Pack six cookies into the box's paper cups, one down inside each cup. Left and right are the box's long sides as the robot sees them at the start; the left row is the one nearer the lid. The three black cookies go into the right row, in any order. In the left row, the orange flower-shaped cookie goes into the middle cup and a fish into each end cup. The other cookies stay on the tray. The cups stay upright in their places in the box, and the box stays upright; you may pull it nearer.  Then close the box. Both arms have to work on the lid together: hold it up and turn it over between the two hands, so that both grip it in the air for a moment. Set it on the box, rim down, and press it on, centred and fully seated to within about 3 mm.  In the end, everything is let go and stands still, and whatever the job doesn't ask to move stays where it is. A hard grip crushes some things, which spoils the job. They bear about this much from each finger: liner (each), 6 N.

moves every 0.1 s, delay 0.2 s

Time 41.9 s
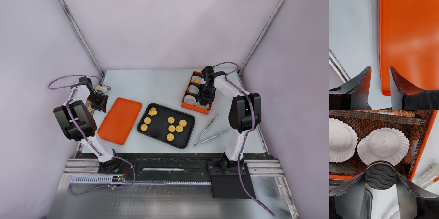C560 R562693377510596525595499468044 L394696364508597524595500469028

R500492507503504499490
R500492507503504499490
R500492507503503499490
R500494506503503499490
R501496503
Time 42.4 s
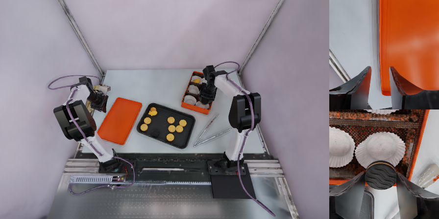C560 R563692378511596526593499465044 L394696364508597524595500469028

hold
hold
hold
hold
R499511500
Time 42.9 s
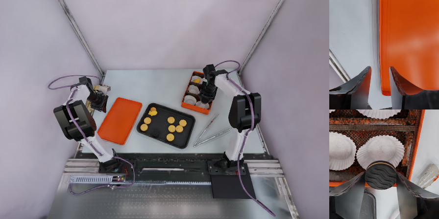C560 R563692379512596527593498462044 L394696364508597524595500469028

R499520500
R498522500
R499528498
R500529498
R499529498
R500525498
R499522499
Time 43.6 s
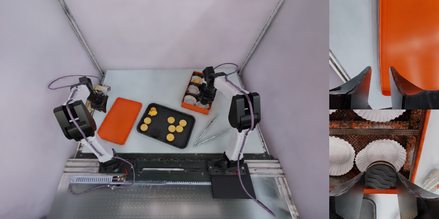C560 R563697379512595527593499462044 L394696364508597524595500469028

R499519499
R500521498
R500522496
R500523496
R500522496
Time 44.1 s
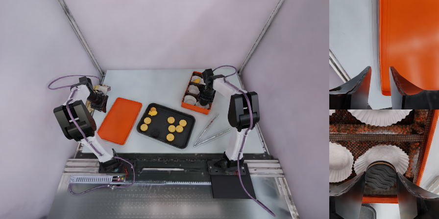C560 R563701380512595528593499462044 L394696364508597524595500469028

R500518496
R500515496
R500513495
R500512495
R500513494
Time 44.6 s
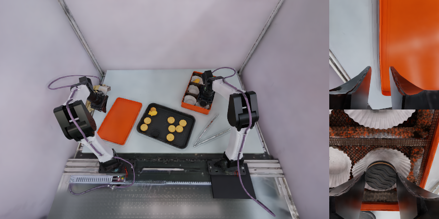C560 R563703380512595528593500462044 L394696364508597524595500469028

R500512494
R500511494
R500506497
R499503500
hold
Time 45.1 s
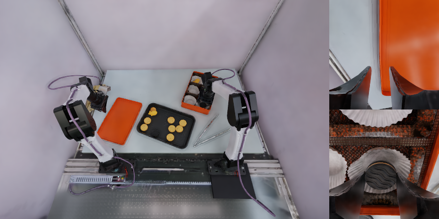C560 R563706378512596527593499462044 L394696364508597524595500469028

hold
hold
hold
hold
R500500499500499500514
R500500499500499501507
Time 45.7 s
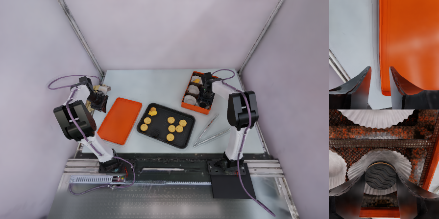C560 R563706379512595527593499462044 L394696364508597524595500469028

R500499499500499501505
hold
R499498500
hold
hold
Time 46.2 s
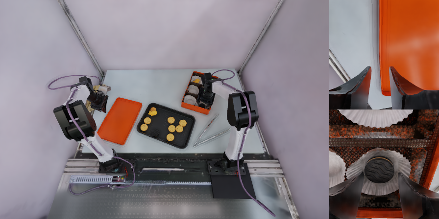C560 R563707379512596527593499462051 L394696364508597524595500469028

R499488500
R500478500
R499458499502499500482
R498439500503499500482
R480433493507499499512
R462435481510499498524
R444456465510499497518
R436476458510501496500
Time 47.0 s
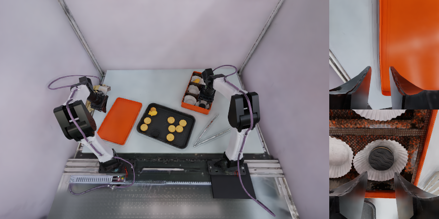C560 R559694377512595530593500464056 L394696364508597524595500469028

R440494455509504496500
R444500459510507495500
R444499466513508496500
R442495470516508498500
R442494471517508498500
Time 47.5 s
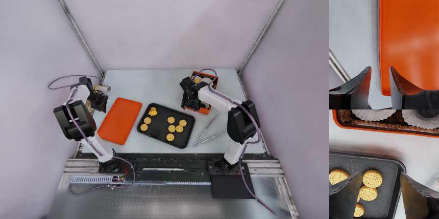C560 R531692358514592537596497472057 L394696364508597524595500469028

R443497471516509498500
R443501471515509497500
R442504472514509497500
R445502474514508497500
R449499475514508497500
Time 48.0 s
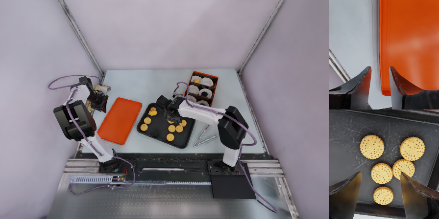C560 R505694342515586550596499473057 L394696364508597524595500469028

R458497480513508497500
R465496484512508497500
R477496489510507496500
R484495492510506496500
R495493498508505496500
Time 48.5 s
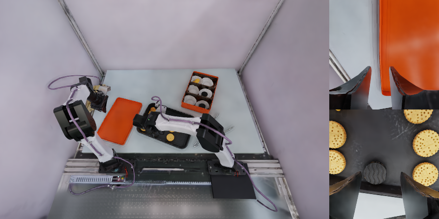C560 R483698331515580557596503471057 L394696364508597524595500469028

R502492502507504496500
R506491505506504496500
R505491507505503497500
R504491507505502497500
R504493506505502497500
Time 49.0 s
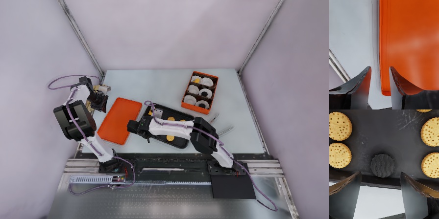C560 R481698329518578559595502468057 L394696364508597524595500469028

R503494506504502498500
R503496504503501498500
R502498501
hold
hold
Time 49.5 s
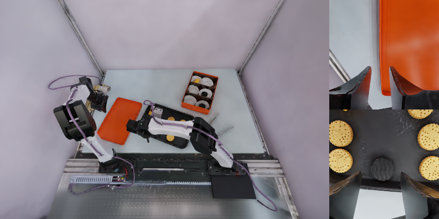C560 R482696331521575562594501466057 L394696364508597524595500469028

hold
R498501499
R498501499
R498501499
R498500499
R498500499
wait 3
R498511500
R498520499
R498521499
R501525498
R503526497
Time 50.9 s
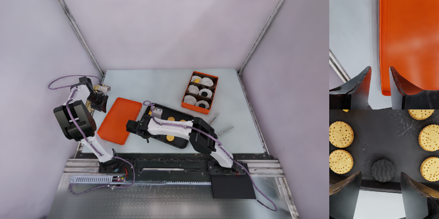C560 R481698331520575563594502467057 L394696364508597524595500469028

R504522497
R505521497
R505520498
R505520497
R505517498
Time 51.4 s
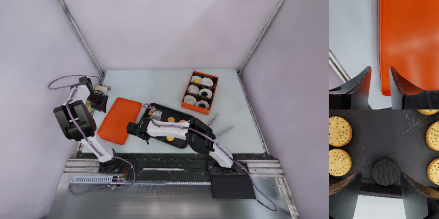C560 R480703331520575563594502467057 L394696364508597524595500469028

R506517498
R506517497
R507518497
R507518497
R507516497
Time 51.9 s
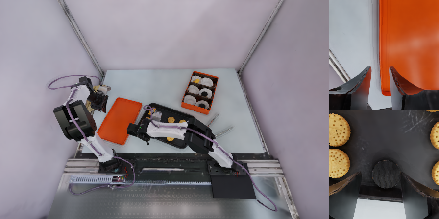C560 R480706331520575563594503467057 L394696364508597524595500469028

R507512497
R507511497
R507511497
R507511497
R506510497
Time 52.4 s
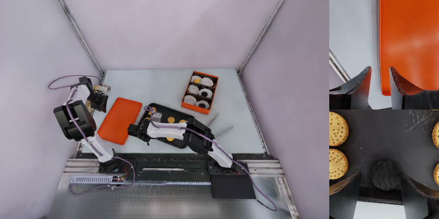C560 R480708331520575563594503467057 L394696364508597524595500469028

R507510498
R507510498
R506510498
R503505499
R501502499
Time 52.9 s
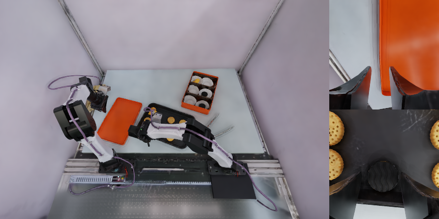C560 R481710330521574563595501467057 L394696364508597524595500469028

hold
hold
hold
hold
hold
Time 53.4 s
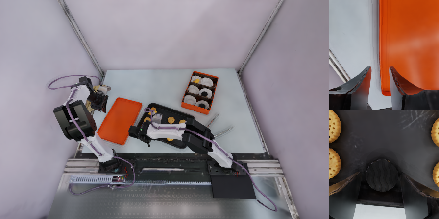C560 R481710330521575562595501467057 L394696364508597524595500469028

R501499500500500500475
R501499500500500500475
R501500500500500500482
R500499500500500500489
R500498500500500500489
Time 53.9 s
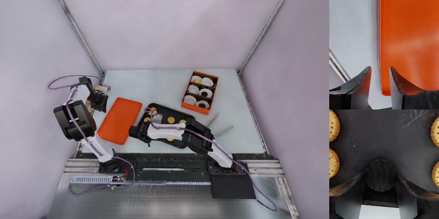C560 R481711330521575562595500467044 L394696364508597524595500469028

R499498500500500501489
R499487501
R499476501
R502456503
R504436506
R516427523501499503490
R531426539502498503490
R549442553502497502490
R558462560501495499490
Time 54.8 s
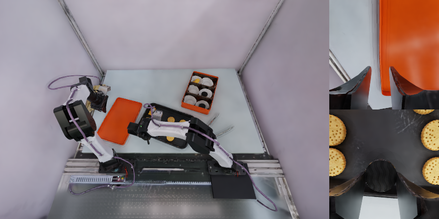C560 R484697333521576562594501467044 L394696364508597524595500469028

R556479560501493499490
R547484560501491500490
R542484561502490502490
R540480563503489503490
R541479565505489504490
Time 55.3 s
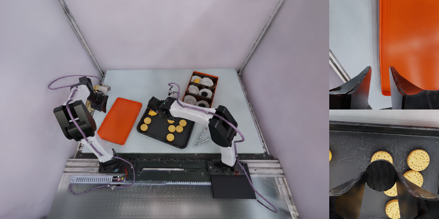C560 R510691356525577559594496465044 L394696364508597524595500469028

R542480565505489504490
R542482565505489503490
R541482566506489503490
R541484566506489503490
R541485569506489503490
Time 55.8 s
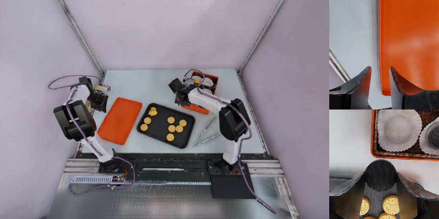C560 R532690378522578558595497468044 L394696364508597524595500469028

R540488572506489502490
R539489576507489502490
R540489575507489502490
R541489574507489501490
R541487573508489501490
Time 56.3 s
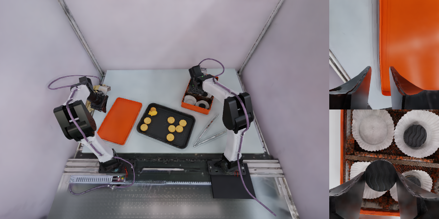C560 R554691400519579558596498472044 L394696364508597524595500469028

R541488570507489501490
R535489559506490500490
R531491550505491500490
R524492538503491500490
R519492533503492500490
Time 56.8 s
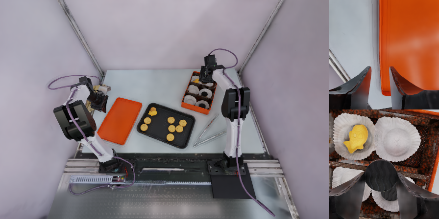C560 R572692423516577562597500476044 L394696364508597524595500469028

R511490523503493500490
R505490513503494500490
R500489507503495500490
R497487508504496500490
R498486510505496500490
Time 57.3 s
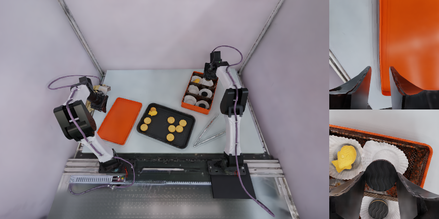C560 R577693429513578562598500480044 L394696364508597524595500469028

R498485510505497500490
R499487510505497500490
R500492508504498500490
R500498504
R501500503
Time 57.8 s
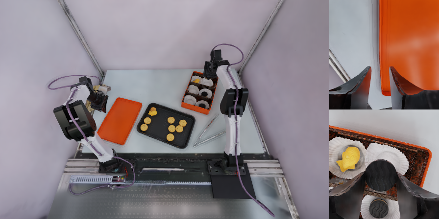C560 R577690431511576564598500483044 L394696364508597524595500469028

R501500503
R501500503
R501501502
R501502501
R501502500
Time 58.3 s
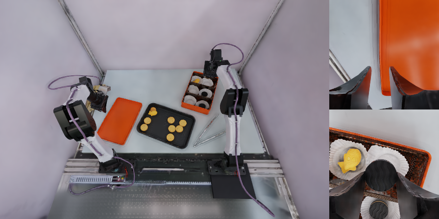C560 R577689431511575565599500483044 L394696364508597524595500469028

hold
hold
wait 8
R501512499
R501522499
R501527499
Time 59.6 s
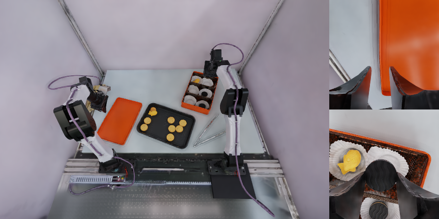C560 R577690432511575566599500483044 L394696364508597524595500469028

R501520502
R501504507504501500490
R501501508505500500490
R501503507504500500490
R500507504
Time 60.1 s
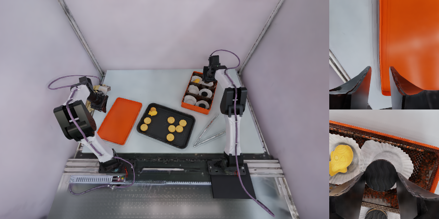C560 R577700431511577563599500483044 L394696364508597524595500469028

R501504503
R500504503
R500505503
R500509501
R500510500
